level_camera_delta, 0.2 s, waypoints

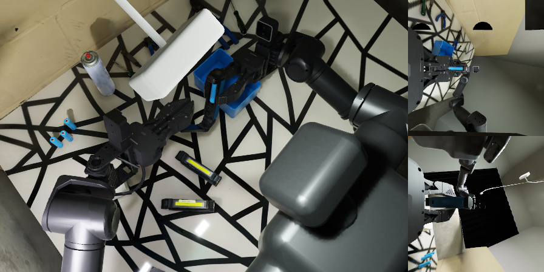R 24 885 372, -64 -30 -70, -76 23 60, 35. L -37 825 318, 65 29 70, 76 -23 -61, 7. Camera 1201, 0 96 29, 100 0 0

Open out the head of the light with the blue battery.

R500500500500500500465 L496522486500500500499
